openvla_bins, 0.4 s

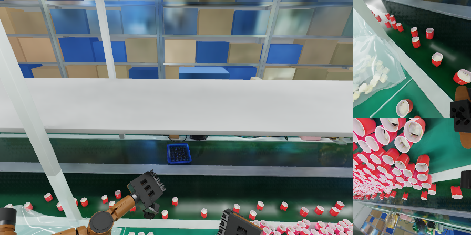R 261 518 736, 49 47 73, 38 64 -67, 10, tips -100 -80 143, -98 -113 141, -51 -98 130, -37 -90 43, -19 -109 35. L -145 421 839, -39 77 51, 4 -54 84, 48, tips -97 75 148, -102 125 155, -77 140 150, -37 91 43, -18 109 34. Base. Camera 836, 1 -89 -45

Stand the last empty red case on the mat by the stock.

129 128 128 128 128 128 79 130 131 131 128 124 139 108 97 144 128 128 128 128 128 128 120 134 149 126 129 127 78 128 128 128 128 128 128 128 128 128 128 128 128 128 128 128 128 128 128
